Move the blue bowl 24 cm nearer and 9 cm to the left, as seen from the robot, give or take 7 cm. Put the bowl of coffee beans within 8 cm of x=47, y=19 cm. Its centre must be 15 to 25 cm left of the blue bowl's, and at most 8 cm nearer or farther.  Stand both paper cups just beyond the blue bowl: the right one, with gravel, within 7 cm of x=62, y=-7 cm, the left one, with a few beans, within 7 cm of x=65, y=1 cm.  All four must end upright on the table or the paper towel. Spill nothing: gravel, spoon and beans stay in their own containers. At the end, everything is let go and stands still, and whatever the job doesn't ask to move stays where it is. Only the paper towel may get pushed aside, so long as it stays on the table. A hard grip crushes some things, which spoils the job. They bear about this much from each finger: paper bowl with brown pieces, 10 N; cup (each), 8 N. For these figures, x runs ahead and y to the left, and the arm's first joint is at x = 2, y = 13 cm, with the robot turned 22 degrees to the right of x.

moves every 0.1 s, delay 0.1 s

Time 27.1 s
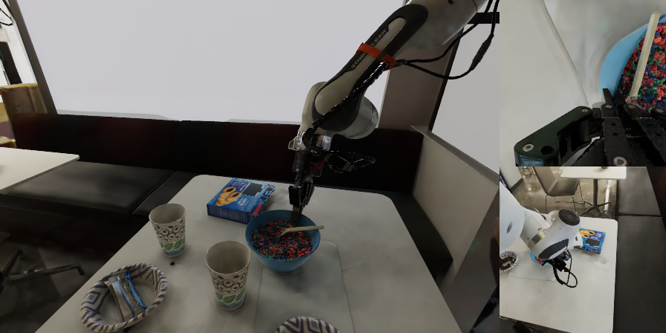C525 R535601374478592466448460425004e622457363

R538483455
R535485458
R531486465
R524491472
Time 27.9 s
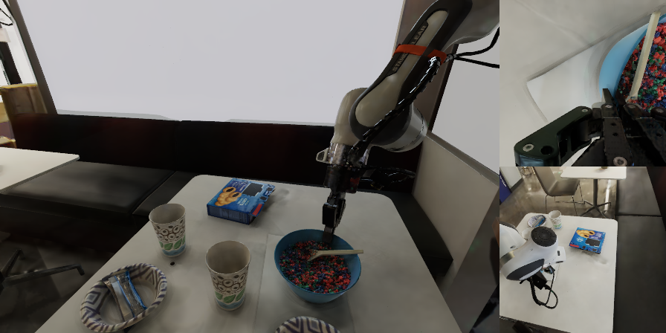C525 R549603358478591466448459425004e627451359

R504498495
R503500495
R502502495
R503504494
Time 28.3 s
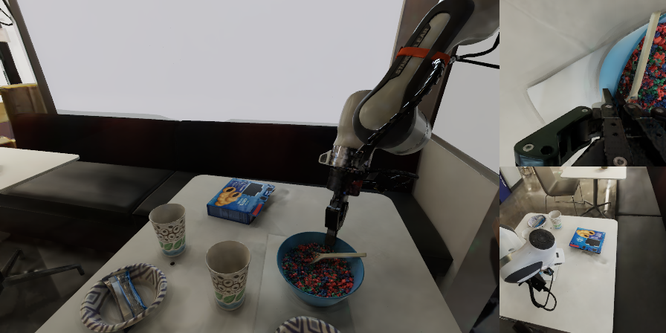C525 R550604357478591466448459425004e627451359

R503505494
R502504493
R501502492
R501500492
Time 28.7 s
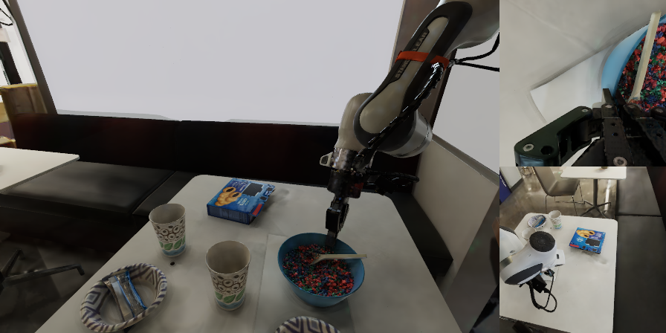C525 R550605358477592467448460425004e627452360

R501500492
R501500492
R501500492
R501500492
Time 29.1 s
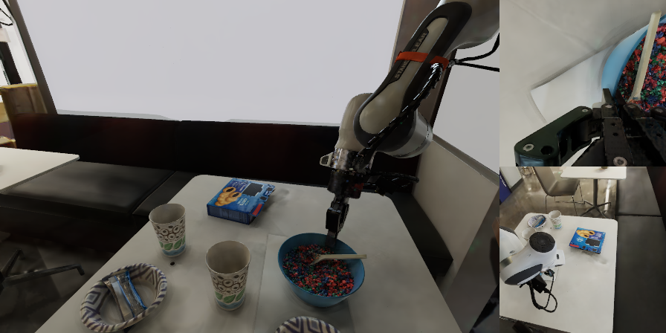C525 R550605358477591467448459425004e627452360

R501499492
R501499493
R502499494
R502499494
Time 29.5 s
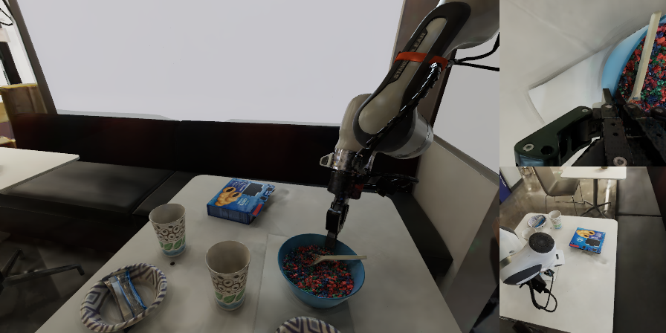C525 R550605357477591467449459424004e626452360

R502499495
R502499495
R502499495
R502499496
R502499496500500499522
R502499496500500499522
R502499497500500499521
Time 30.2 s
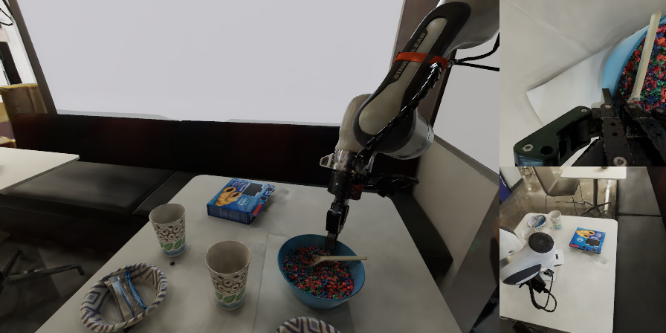C525 R550606355477591466449459424015e626452360

R501497503500501500511
R500497509
R500496510
R500497509
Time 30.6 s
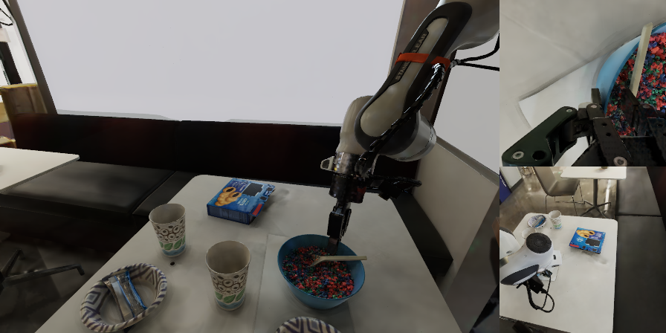C525 R550606354478591465449459424027e626452359

R499498506
R498499503
R498499501
R498500499
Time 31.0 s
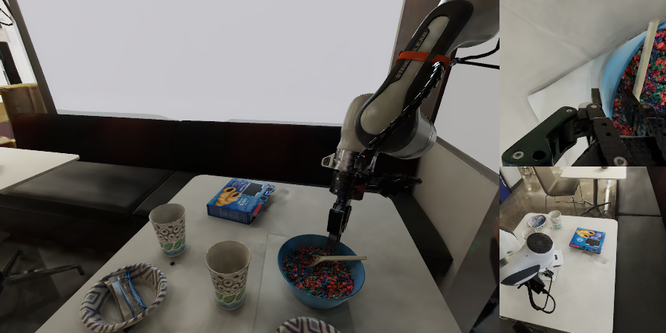C525 R551605356477591467449460424027e626451359

R498500499
R500492501
R502483504
R503468506502495504500
R505456506504491508500
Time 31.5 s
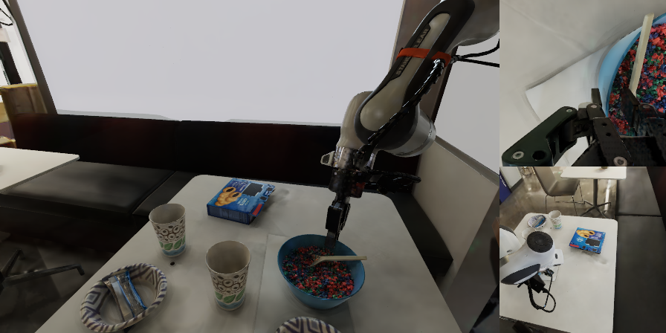C525 R549602357475591466450458424027e629449358

R494456498508484514540
R484462489510480517540
R471478480513476521540
R458490476514474525540
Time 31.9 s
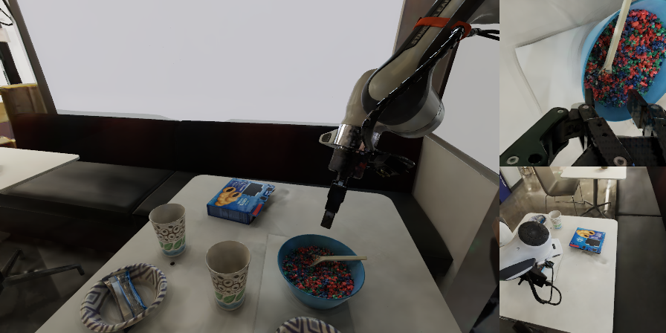C525 R544589357466589469471459414048e636447356

R450500474515472529540
R444505473514471531531
R441510474513470533521
R439515475512471533512
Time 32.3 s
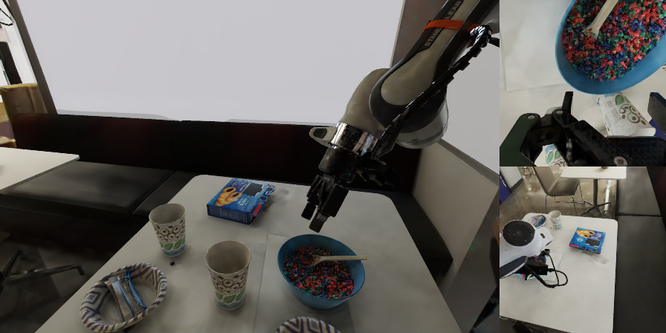C525 R530587351451583471508471405085e637455363

R439522478512473531500
R438527479511475529500
R445529482509478525500
R451530484508481522500
